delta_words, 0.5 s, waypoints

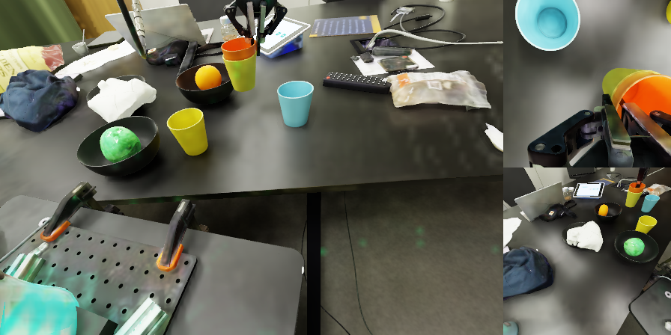R -21 210 588, -15 99 -3, -98 -16 -14, 6. Camera 361, -10 71 70, 99 14 0

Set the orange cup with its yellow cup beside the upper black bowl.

R right 5 down 65 away 7 tipaway 0 close 6
